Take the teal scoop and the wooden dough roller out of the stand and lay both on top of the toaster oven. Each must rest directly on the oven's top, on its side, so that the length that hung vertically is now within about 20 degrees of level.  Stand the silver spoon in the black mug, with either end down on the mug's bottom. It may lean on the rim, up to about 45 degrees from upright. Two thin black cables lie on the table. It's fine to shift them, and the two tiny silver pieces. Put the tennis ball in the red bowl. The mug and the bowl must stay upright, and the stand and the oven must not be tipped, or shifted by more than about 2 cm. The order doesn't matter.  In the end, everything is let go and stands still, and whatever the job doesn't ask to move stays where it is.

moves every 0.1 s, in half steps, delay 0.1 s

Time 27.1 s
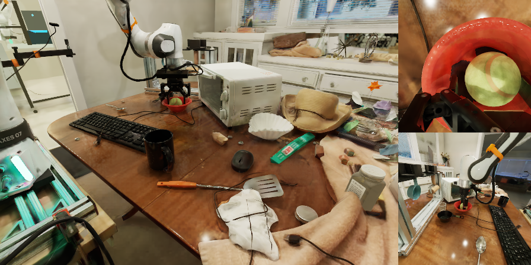C528 R468584480500600500400500510073e410447407

hold
hold
hold
R497498499
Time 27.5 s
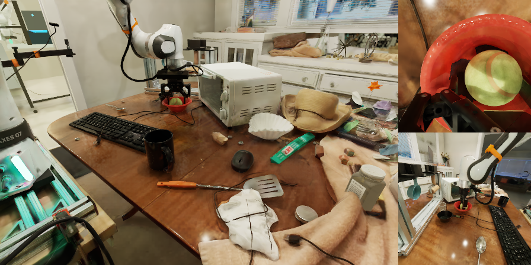C528 R468585481499600500400499510073e410448407

R497498497
R497498497
R497498497
R497498497
R497498497
R497484497
R497468497
R497426497
R496388495
R466360495499520498500
R437348497498538494500
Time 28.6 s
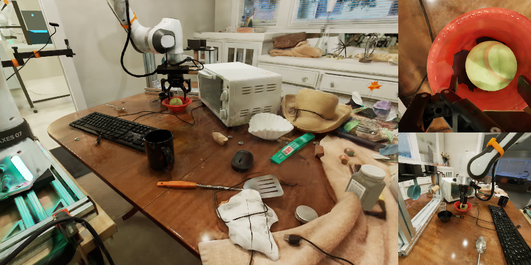C528 R469577483500600502401500510073e408444405

R389392499499566490500
R393438491497558491500
R377480488496570489500
R413502482496558489500
